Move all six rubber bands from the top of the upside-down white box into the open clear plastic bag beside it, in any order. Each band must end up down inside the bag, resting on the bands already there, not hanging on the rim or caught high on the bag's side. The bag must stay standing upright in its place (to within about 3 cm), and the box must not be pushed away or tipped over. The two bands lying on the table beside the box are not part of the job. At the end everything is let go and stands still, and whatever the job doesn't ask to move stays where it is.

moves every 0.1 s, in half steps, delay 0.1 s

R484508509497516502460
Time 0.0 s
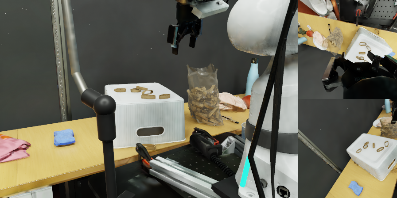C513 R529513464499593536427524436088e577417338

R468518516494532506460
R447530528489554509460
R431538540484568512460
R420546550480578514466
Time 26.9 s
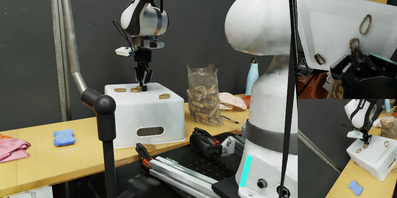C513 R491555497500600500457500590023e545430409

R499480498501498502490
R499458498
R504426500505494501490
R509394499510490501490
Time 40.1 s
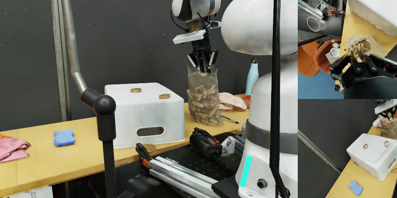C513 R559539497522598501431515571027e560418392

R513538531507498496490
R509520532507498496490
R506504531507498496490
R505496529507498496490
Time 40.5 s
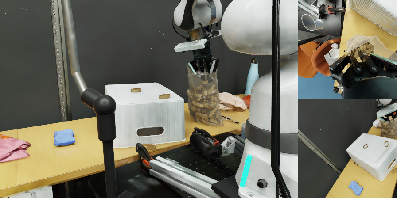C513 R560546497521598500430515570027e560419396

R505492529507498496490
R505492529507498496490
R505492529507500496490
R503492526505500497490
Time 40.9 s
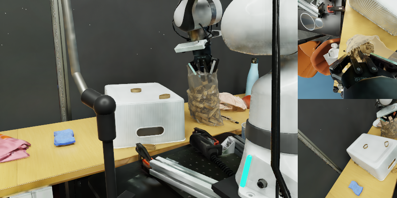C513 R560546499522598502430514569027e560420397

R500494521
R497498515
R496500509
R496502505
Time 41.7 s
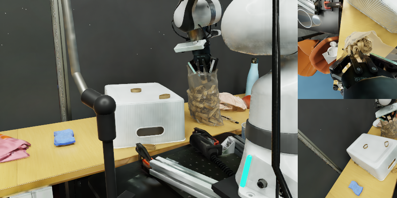C513 R560545502523597504430514570027e560420398

R501498495
R501498495
R500498496
R500498496
R500498496
R500498496500500500514
R500498496500500500508
R500498496500500500508
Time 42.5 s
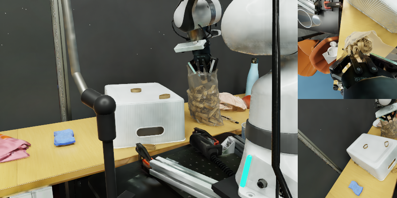C513 R560545502523597504430514570034e560420398

R500498496
R500498496
R501498495
R501498495
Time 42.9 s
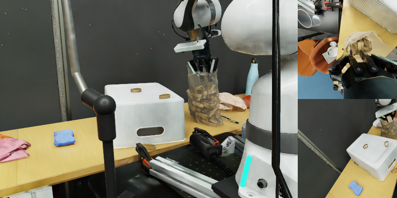C513 R560545502523597504430514570035e560420398

R501498495
R501498495
R500500496
R495474496
R489450497
R479416496
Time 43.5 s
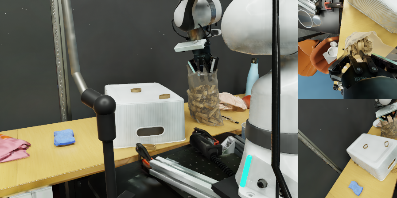C513 R560543501523597504430514570035e560419395

R471390498
R445376497500506504500
R424374495500510507500
R383404493500518512519
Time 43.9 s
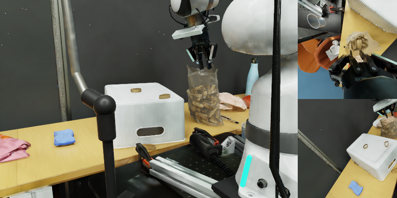C513 R556526499524597504432514571035e560417389

R354436491500524516519
R336472491499528519515
R328494490497530518506
R328508493497532518500
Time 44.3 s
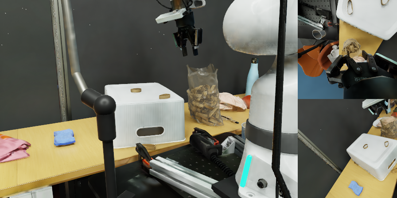C513 R535517496519598504440508579053e558416385

R326514498497532518500
R328528502497532518500
R329538503495532519500
R334558503495532519500
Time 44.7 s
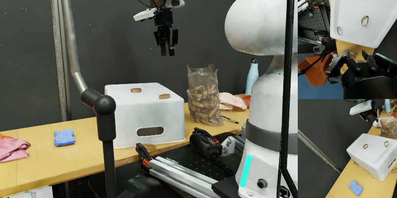C513 R511519492513599502452504588053e554417388

R337574506496532521500
R357598513499530522500
R375614516500530521500
R407620519498524517500
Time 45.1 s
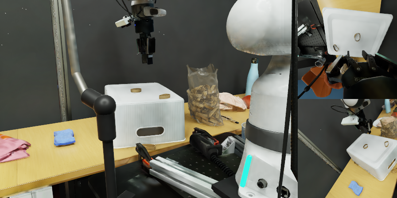C513 R492529490506600501465501594053e548421395

R429620517499518514500
R450610517498512513500
R462598517499508510500
R471580514499506510500
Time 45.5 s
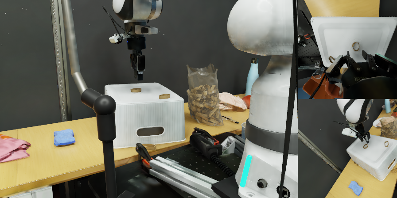C513 R486545490504600500471501596053e544425402

R476568514501504509500
R480550514500504507500
R482538513500502507500
R484528512501502506500
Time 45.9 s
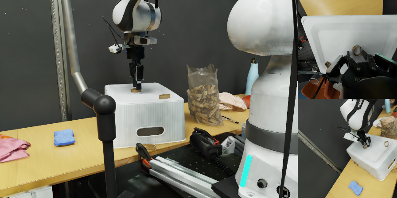C513 R485552490503600499471502596053e542428405

R483522514501502506500
R485520513501502506500
R485518513501502506500
R485516513501502506500
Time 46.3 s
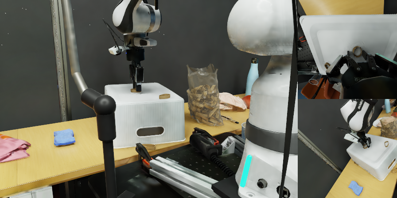C513 R485553490503600499471502596053e542428406

R485516513501502506500
R485516513501502506500
R488514511501502506500
R491510508
R494504506
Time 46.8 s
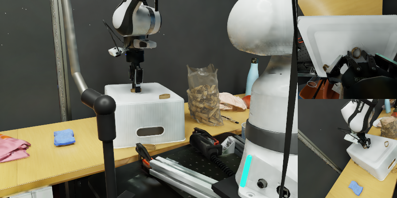C513 R484555492501600500472500596053e541429407

R495500503
R497496502
R498496504
hold
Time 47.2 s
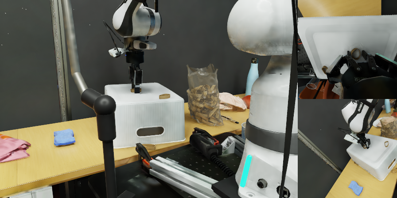C513 R483555492500600500473500596053e541429407

hold
hold
hold
hold
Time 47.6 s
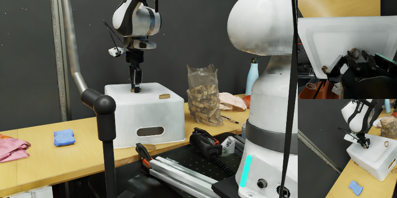C513 R483555492500600501472499596053e541429407

R501500497499500498460
R502500499499500498460
R502500499499500498460
R502498499499500498460
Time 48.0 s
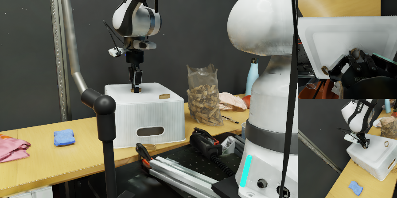C513 R483555492500600501472499596034e541429407

R502500496499500498466
R502500496499500498466
R502500496499500498466
hold
hold
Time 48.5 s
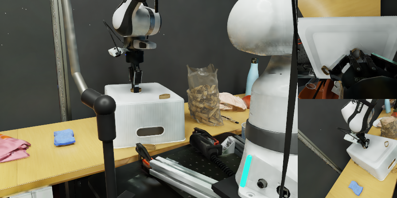C513 R483555492500600500472500596034e541429407

hold
hold
R502480499
R500460500
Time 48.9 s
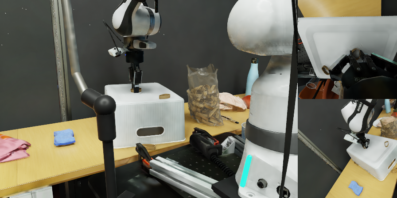C513 R483555492500600500472500596034e541429407

R505430501503494501490
R511404503506488503490
R536380502509482504490
R559368498510478506490
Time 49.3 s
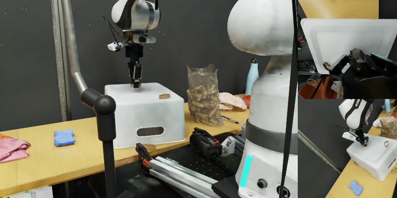C513 R483546494500600502467499595034e543426403

R596376498512476505490
R627392496512474505490
R653420493512474505490
R665442491512472505490
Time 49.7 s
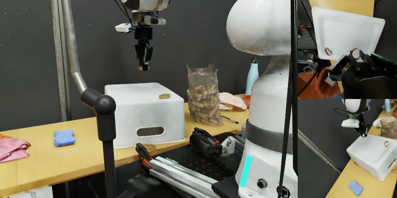C513 R497529497498600507456493589034e550420394

R669464489513472506490
R666478492516472507490
R663490494517472509490
R659496496518472508490
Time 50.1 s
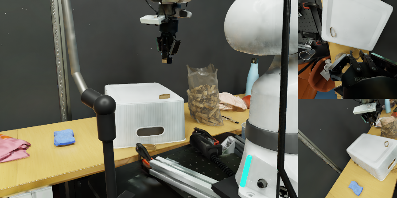C513 R522524498495599510444489582034e558416386

R656500498517472506490
R653504502519472505490
R635524506517476506490
R616544510516480504490
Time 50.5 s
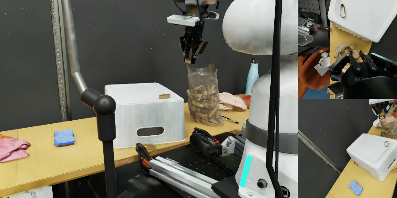C513 R546525500491599514433483573034e562415382

R573566511513488502490
R538582515510492501490
R510584517507496500490
R499580519506498499490
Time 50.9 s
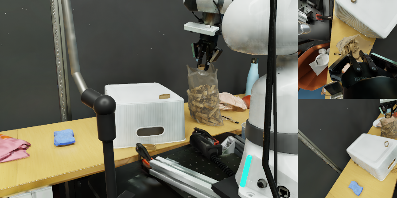C513 R555535501488598517430480568034e563416386

R498564517506500499490
R496548516507500500490
R495528512507500500490
R497512511507500500490
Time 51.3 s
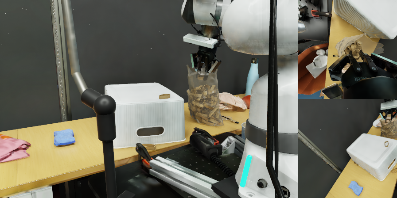C513 R555544503489598516430481568034e562417392

R499502510507500500490
R499496510507500500490
R499496510507500500490
R499496510507500500490
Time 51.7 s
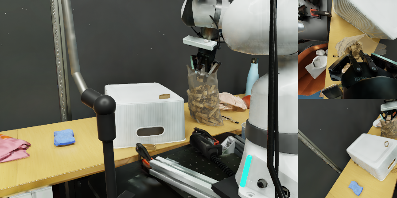C513 R554544503489598517429481568034e562418393

R499498505505500501490
hold
R505502497
R507504496
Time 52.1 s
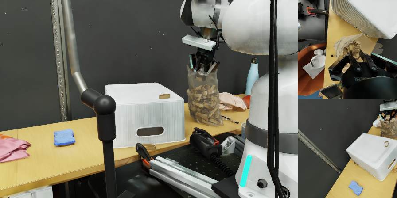C513 R554544504488598519429479568034e562418393

R506502494
R502500496
hold
hold
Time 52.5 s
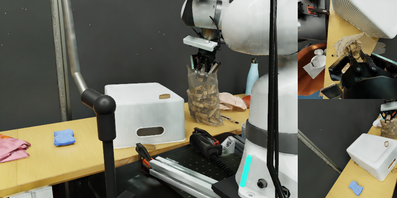C513 R555544504489598519430479568034e562418393

hold
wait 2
R499498498500500500514
R499498498500500500508
R499498498500500500508
